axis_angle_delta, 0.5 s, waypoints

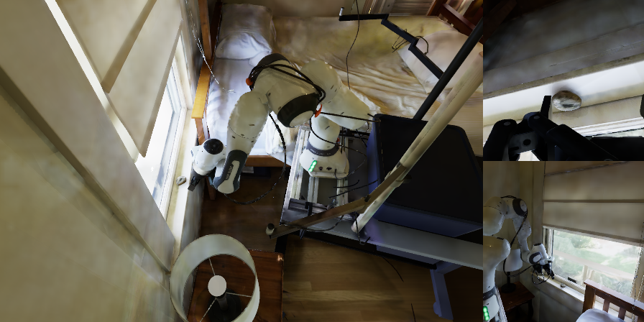R 524 224 3, 39 -8 -92, 6 100 -6, 88. Camera 130 804 991, 17 -60 -78, -96 -27 0

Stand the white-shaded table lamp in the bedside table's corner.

position: -12.3 8.4 5.7; rotation: 0.39 0.48 -0.79 38.2
